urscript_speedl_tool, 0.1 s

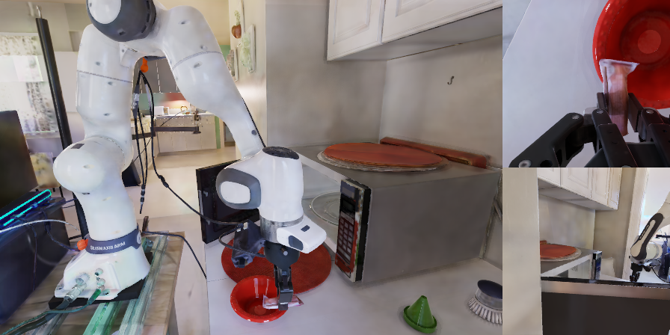R 62 442 454, 1 100 -1, -1 1 100, 25. Camera 526, -1 27 96, 100 2 0

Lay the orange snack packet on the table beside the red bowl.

speedl(in_tool([-0.068, -0.088, 0.034, 0.00, 0.00, 0.00]), a=5)
rq_move(182)
